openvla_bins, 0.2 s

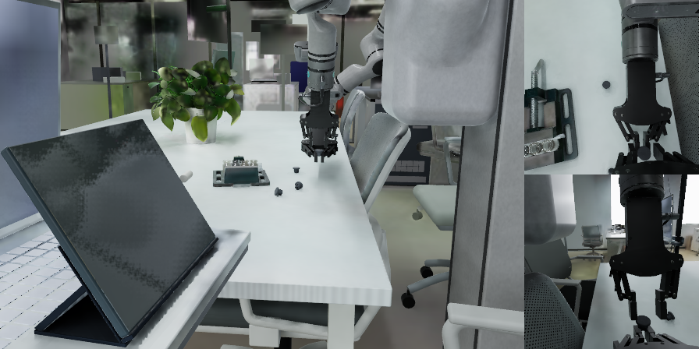R 135 -42 1171, -10 53 -84, -99 -2 11, 10. L 131 -80 1156, 3 84 54, 99 3 -10, 30. Camera 283, 0 -98 -22

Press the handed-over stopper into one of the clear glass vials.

128 128 128 128 128 128 0 128 131 129 128 128 128 121
